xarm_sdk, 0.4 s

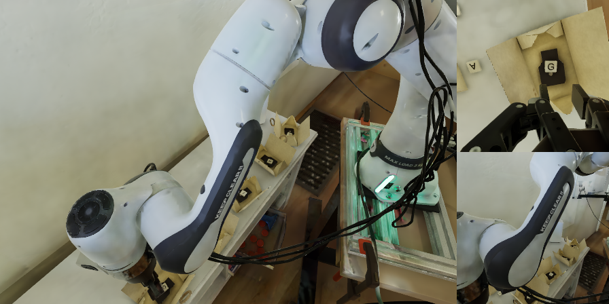R 524 455 103, -1 -2 -100, -83 55 0, 32. Camera 298 571 764, 19 -64 -75, -96 -29 0
arm.set_servo_cartesian([524.1, 454.9, 103.3, 180.0, -1.2, -123.5])
arm.set_gripper_position(307)

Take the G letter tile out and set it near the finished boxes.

arm.set_servo_cartesian([516.4, 446.0, 47.2, 179.6, -0.2, -123.8])
arm.set_gripper_position(308)
